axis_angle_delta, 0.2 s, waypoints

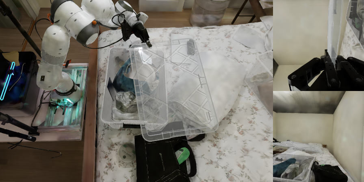R 539 129 413, 41 -91 1, 2 0 -100, 8. Camera 442 -548 1196, 1 45 -89, 100 -4 0

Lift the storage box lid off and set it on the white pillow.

position: 5.3 1.7 -0.7; rotation: 0.24 0.42 0.88 4.4; gripper: 0.0
